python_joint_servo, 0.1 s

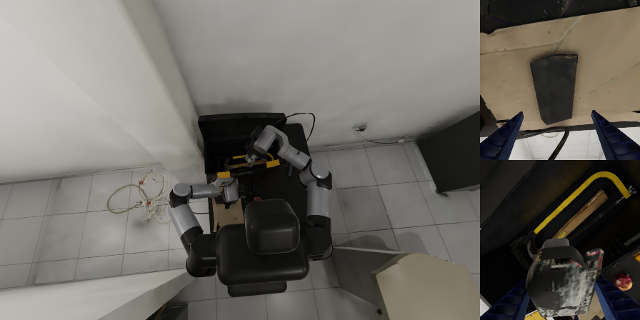R joints -86 -35 54 -71 -75 85 0, 493 -39 278, 22 13 -97, -58 -78 -23, 70. L joints -70 44 -89 -106 60 76 96, 285 150 66, 1 13 -99, -100 5 -1, 85. Camera 49 56 1369, 35 -1 -94, -9 -100 -2
right.servo_j([-1.505, -0.606, 0.943, -1.235, -1.313, 1.492, -0.003])
right.gripper.move(0.070)
left.servo_j([-1.217, 0.774, -1.554, -1.849, 1.053, 1.329, 1.681])
left.gripper.move(0.085)

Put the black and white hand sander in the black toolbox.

right.servo_j([-1.519, -0.514, 0.956, -1.043, -1.293, 1.437, -0.031])
right.gripper.move(0.029)
left.servo_j([-1.215, 0.775, -1.556, -1.849, 1.053, 1.328, 1.681])
left.gripper.move(0.086)
